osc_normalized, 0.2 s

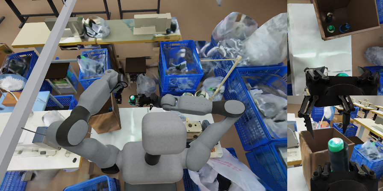R 433 125 458, 36 81 -46, 93 -33 14, 46. L 421 193 506, 16 0 -99, 99 -3 16, 88. Camera -141 22 1421, 53 1 -85, -2 -100 -3

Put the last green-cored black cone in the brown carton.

[-0.012, 0.117, 0.002, -0.001, -0.001, 0.009, 0.98, -0.001, -0.004, -0.002, -0.004, 0.002, -0.002, -1.00]
